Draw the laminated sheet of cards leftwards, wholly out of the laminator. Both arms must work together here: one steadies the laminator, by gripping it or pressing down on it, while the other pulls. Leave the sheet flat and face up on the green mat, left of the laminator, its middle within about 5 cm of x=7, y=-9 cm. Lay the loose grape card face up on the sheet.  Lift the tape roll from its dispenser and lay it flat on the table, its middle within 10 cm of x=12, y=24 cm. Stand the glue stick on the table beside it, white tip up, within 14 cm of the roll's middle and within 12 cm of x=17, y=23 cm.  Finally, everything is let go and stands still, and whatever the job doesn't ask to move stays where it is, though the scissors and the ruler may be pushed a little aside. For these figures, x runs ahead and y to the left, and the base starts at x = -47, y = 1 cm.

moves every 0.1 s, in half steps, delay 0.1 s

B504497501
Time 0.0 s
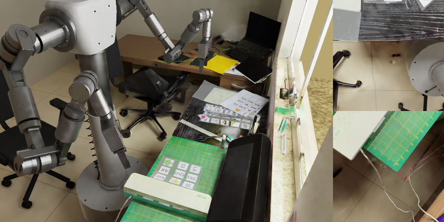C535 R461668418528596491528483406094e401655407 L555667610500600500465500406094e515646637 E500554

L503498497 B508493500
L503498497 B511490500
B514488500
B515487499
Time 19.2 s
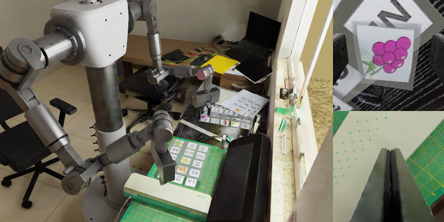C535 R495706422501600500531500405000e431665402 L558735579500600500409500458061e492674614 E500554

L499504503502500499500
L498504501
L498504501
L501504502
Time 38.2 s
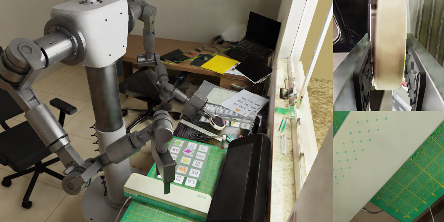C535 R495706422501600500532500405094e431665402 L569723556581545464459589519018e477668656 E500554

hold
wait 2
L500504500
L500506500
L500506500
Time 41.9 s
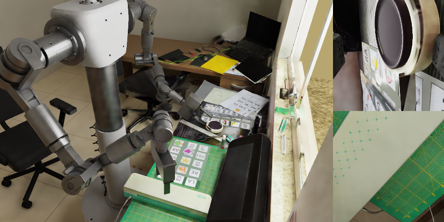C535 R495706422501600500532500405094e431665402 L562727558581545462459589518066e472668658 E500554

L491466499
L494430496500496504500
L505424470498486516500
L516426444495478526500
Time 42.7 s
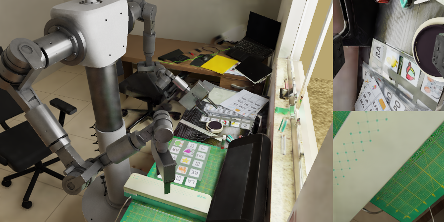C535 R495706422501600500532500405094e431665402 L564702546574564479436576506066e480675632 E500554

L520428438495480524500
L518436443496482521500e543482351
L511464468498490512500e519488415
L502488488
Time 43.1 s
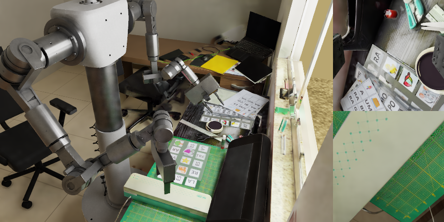C535 R495706422501600500532500405094e431665402 L568688533565575486424565494066e490675602 E500554

hold
hold
hold
L502502495e504500498
L502512478498502505500e515494494
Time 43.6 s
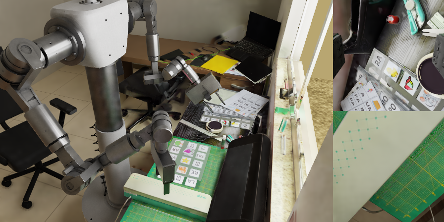C535 R495706421501600500531500405094e431665402 L568687532564575486423564494066e492674598 E500554

L504524457497502510500e530488488
L507532443496502512500e542482481
L506540435498502516500e553474476
L507548432498498522500e563466470
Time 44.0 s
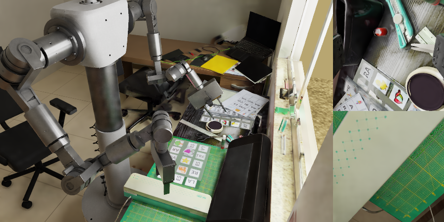C535 R495706421501600500531500405094e431665402 L569694523557580485418557493066e499671596 E500554

L508550436499494524500e570460465
L510550444500490526500e573452466
L510550455501486530500e574446465
L510544468502480532500e574440463
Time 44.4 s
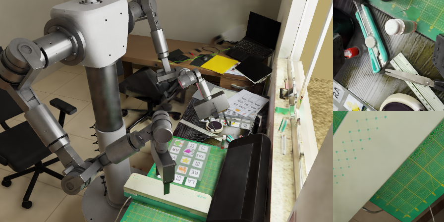C535 R495706421501600500531500405094e431665402 L570706511541590488409540487066e513662589 E500554

L512534478502474532500e570434465
L514524488502470532500e566432466
L513514495503466529500e560432471
L513504499502464525500e554432474
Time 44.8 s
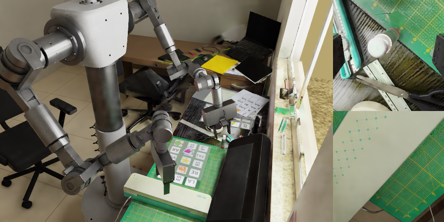C535 R495706421501600500531500405094e431665402 L573714507520598496407518467066e528649581 E500554

L512496502501464523500e546438479
L512490504502468521500e537442480
L511486500502474514500e530452483
L508488499500480511500e520466490
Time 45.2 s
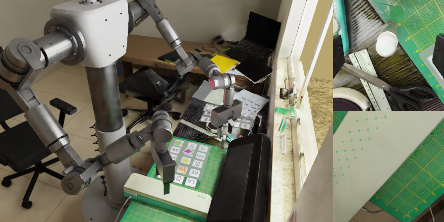C535 R495706421501600500531500405094e431665402 L575714508503600501417503444066e537636577 E500554

L504492500500488506500e511480495
L502496499e504492498
hold
hold
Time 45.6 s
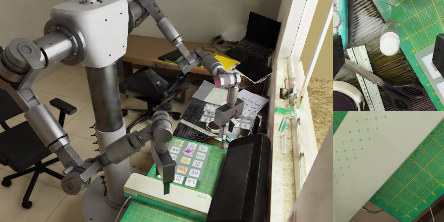C535 R495706421501600500531500405094e431665402 L576712508500600501422500438066e540632575 E500554

hold
hold
L499508503500500500480
L499516503500500500480
L499518503500500500493
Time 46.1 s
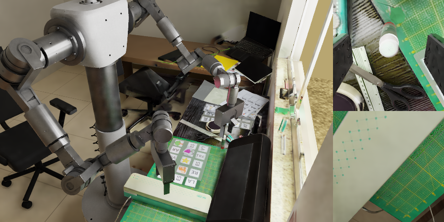C535 R495706421501600500531500405094e431665402 L576712507500600501422500438054e539632575 E500554

L496518502
L496518502e486518497
L497518503e486518497
L496516502
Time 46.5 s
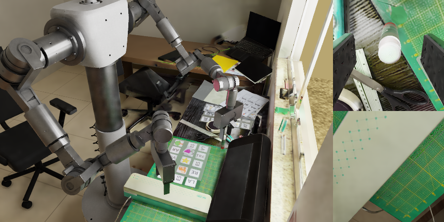C535 R495706421501600500531500405094e431665402 L575717508500600501422501438048e538634575 E500554

L498510501
L500510500
L500512500
L500510500
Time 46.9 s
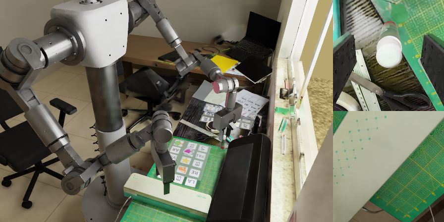C535 R495706421501600500531500405094e431665402 L575719508500600501422501437048e537636575 E500554

L500510500
L500510500
L500508500
L501508502
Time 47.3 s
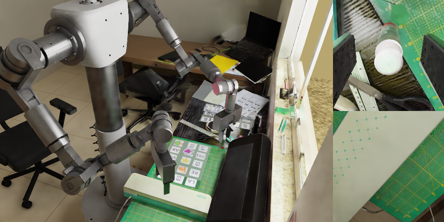C535 R495706421501600500531500405094e431665402 L575721508500600501422501437048e536636575 E500554

L500506500
L500506500
L500506500
L500506500
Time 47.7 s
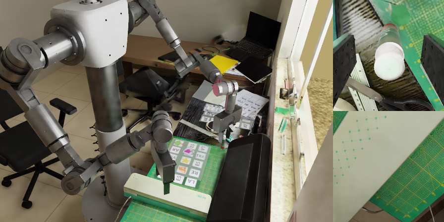C535 R495706421501600500531500405094e431665402 L575723508500600501422501437048e536636574 E500554

L500504500
L500504500
L498506501
L498506501
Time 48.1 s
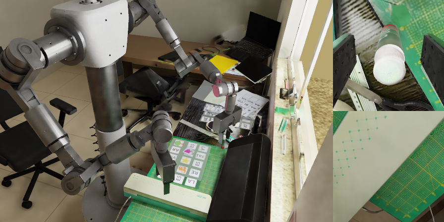C535 R495706421501600500531500405094e431665402 L575724508500600501422500437048e536636574 E500554

L500504500
L500504500
L500506500
L500506500
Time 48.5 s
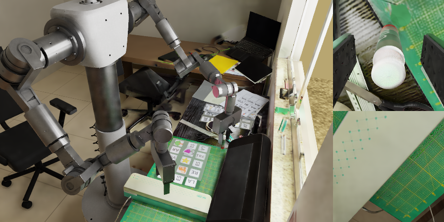C535 R495706421501600500531500405094e431665402 L575725508500600501422500437048e535637574 E500554

hold
hold
hold
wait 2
L500500500500500500467
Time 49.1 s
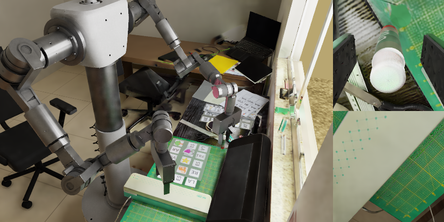C535 R495706421501600500531500405094e431665402 L575725508500600501422500437048e535637574 E500554

L501500502500500500467
L500502500500500500487
hold
hold
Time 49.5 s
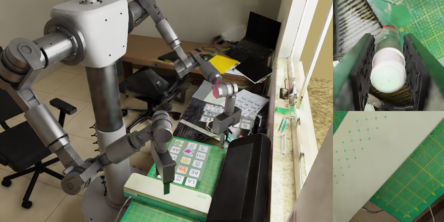C535 R495706421501600500531500405094e431665402 L575725508500600501422500437020e535637574 E500554

hold
L501480502500500500506
L501460502
L511460521
L523466540
L530462557
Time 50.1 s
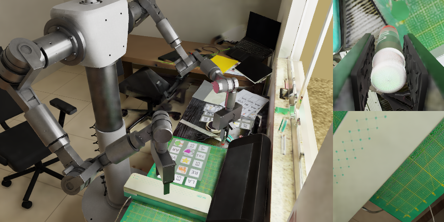C535 R495706421501600500531500405094e431665402 L575719511499600501422500438020e537636577 E500554

L534454566
L531460561
L527466550
L516482528
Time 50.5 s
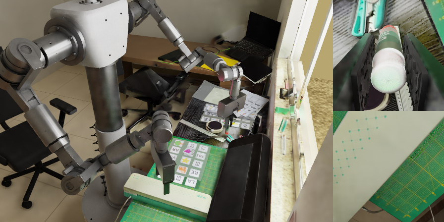C535 R495706421501600500531500405094e430665402 L582710523499600501422500438020e542635588 E500554

L503496507
hold
hold
hold
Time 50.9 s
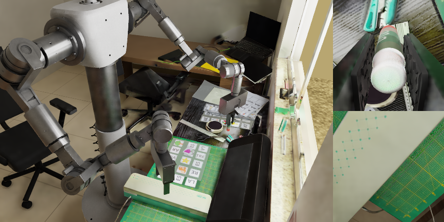C535 R495706421501600500531500405094e430665402 L584708525500600501422501438020e543635590 E500554

hold
L508504503e496506502
L528514516497500497500e483522501
L544530538e468542502
L544550564e459552500
L530560578e453554502
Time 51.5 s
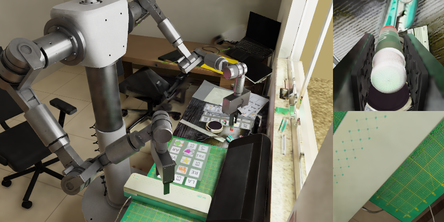C535 R495706421501600500531500405094e430665402 L590711529501600499421501438020e540638590 E500554

L512560577503498503500e458546502
L501544554e471528499
L498518520e487512499
L499504503
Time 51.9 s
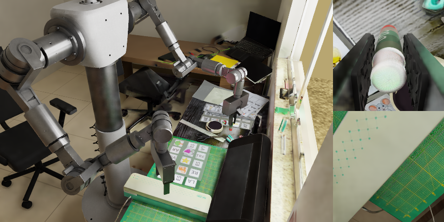C535 R495706421501600500531500405094e431665402 L593723545500600501422500438020e531648590 E500554

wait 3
L500502500
L500504500
L500504500
L500504500
L500506500
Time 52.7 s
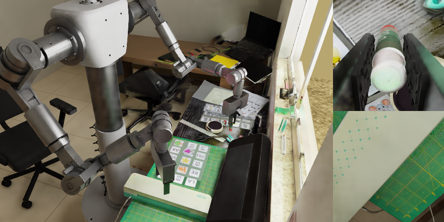C535 R495706421501600500531500405094e431665402 L593724545500600501422500438020e531648590 E500554

L500506500
L500504500
L498504501
L500506500
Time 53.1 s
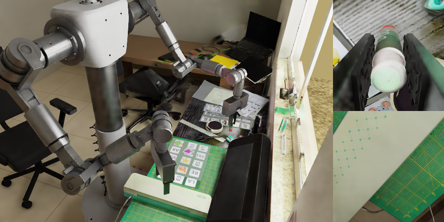C535 R495706421501600500531500405094e431665402 L593724545500600501422500438020e531648590 E500554

L500506500
L500504500
L500504500
L500506500
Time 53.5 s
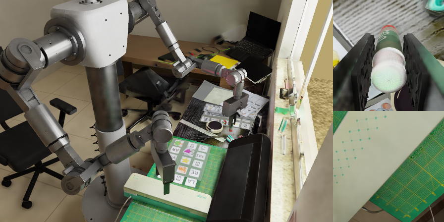C535 R495706421501600500531500405094e431665402 L593725545500600501422500438020e531648590 E500554

L500504500
L500504500
L500506500
L500506500
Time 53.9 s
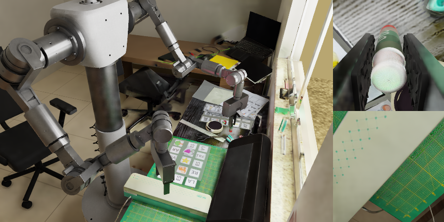C535 R495706421501600500531500405094e431665402 L593726545500600501422500438020e531648590 E500554

L500500500
hold
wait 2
L500502500500500500527
L500502500500500500527
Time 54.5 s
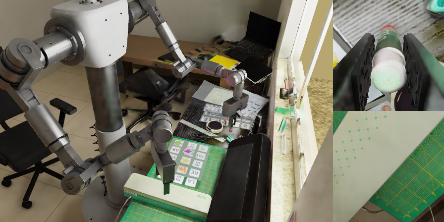C535 R495706421501600500531500405094e431665402 L594726545500600501422500438028e531648590 E500554

L500500500500500500510
hold
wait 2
L500470500
L500438500
